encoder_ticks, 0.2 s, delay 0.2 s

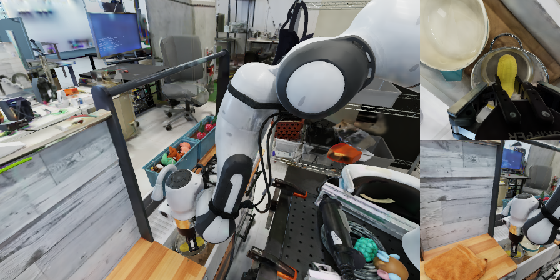R joints 6 73 1 -91 -26 163 -15, 578 76 -60, 0 -11 -99, -72 69 -8, 30. Camera 306 434 644, 41 -75 -52, -88 -48 0
2117,2884,2054,1009,1754,3908,1880,30

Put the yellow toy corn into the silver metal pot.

2114,2881,2057,1004,1754,3907,1879,0
